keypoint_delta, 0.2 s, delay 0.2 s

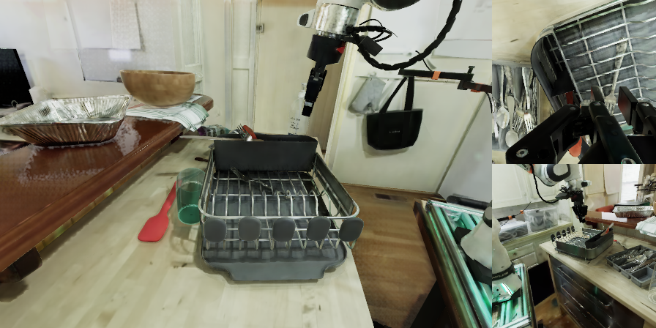R 160 136 594, -11 99 10, -33 6 -94, 24. Camera 397, 2 44 90, 100 -3 0

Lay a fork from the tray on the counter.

R460508565497505483498498474
